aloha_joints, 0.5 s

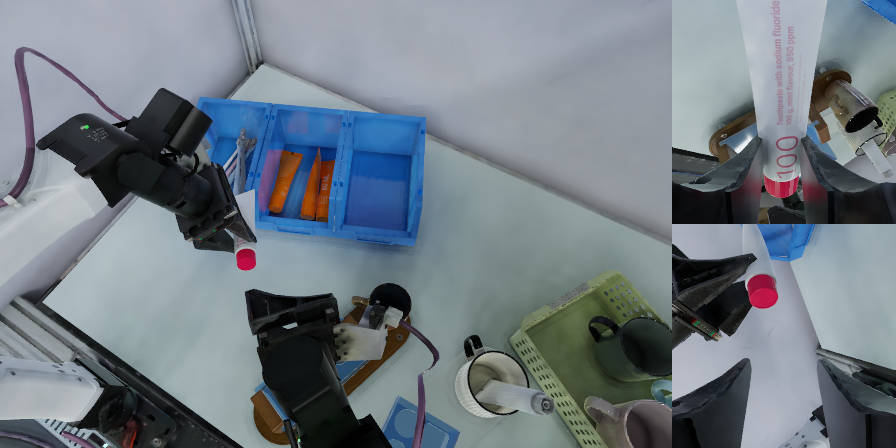R joints 63 93 67 -3 10 100, 225 139 223, 55 68 -48, -36 -33 -87, 47. L joints -1 86 78 -65 12 -57, 301 238 195, 30 -22 -93, 75 -55 37, 23. Camera 149 -28 770, 38 24 -89, 52 -86 -2
[-0.018, 1.494, 1.360, -1.132, 0.204, -0.988, 0.27, 1.098, 1.625, 1.162, -0.055, 0.170, 1.748, 0.55]

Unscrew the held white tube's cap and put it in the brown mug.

[-0.024, 1.447, 1.368, -1.108, 0.247, -1.065, 0.00, 1.093, 1.698, 1.144, 0.167, 0.266, 1.858, 0.56]
